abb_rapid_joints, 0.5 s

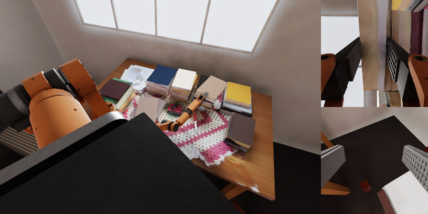R joints 112 -76 -87 -78 18 53 -8, 620 -397 123, 75 0 -66, 1 -100 0, 73. L joints -97 -91 96 -55 151 32 -63, 709 407 159, 99 16 0, 0 0 -100, 30. Torso joints 60. Base. Head 50 49. Camera 31 46 868, 42 51 -76, 77 -63 0
T_ROB_R: MoveAbsJ [112.1,-76.2,-87.0,-78.3,17.5,53.0,-7.6], vmax, fine, tool0;
T_ROB_R: g_MoveTo 72.6;
T_ROB_L: MoveAbsJ [-97.4,-91.5,95.7,-54.6,150.6,31.6,-63.4], vmax, fine, tool0;
T_ROB_L: g_MoveTo 30.4;
Set_torso [60.0];
Set_base [0.0,0.0,0.0];
Set_head [50.1,48.7];

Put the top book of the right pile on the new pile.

T_ROB_L: MoveAbsJ [-96.4,-91.7,94.9,-57.5,149.9,28.9,-61.9], vmax, fine, tool0;
T_ROB_L: g_MoveTo 0.0;
